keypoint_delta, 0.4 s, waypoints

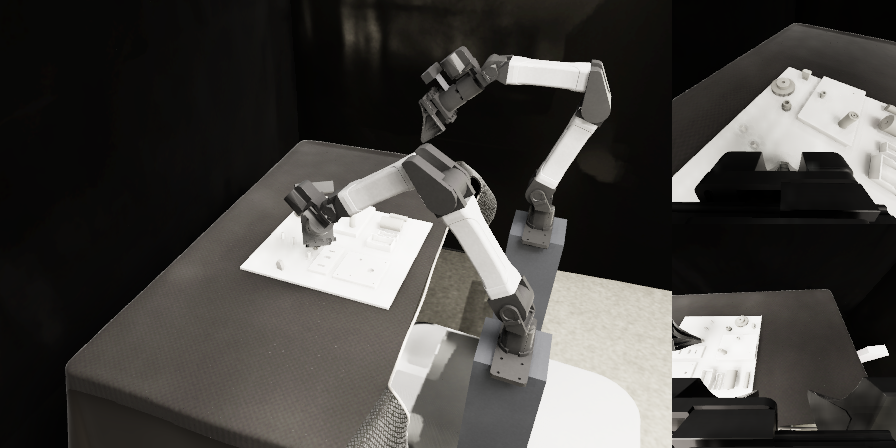R 256 601 1414, -67 68 28, 39 1 92, 74. L -51 795 1156, -13 61 78, 99 -1 17, 11. Camera 819, 0 53 85, 100 0 0

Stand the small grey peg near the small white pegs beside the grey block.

R500500500 L503470498489501498509501501
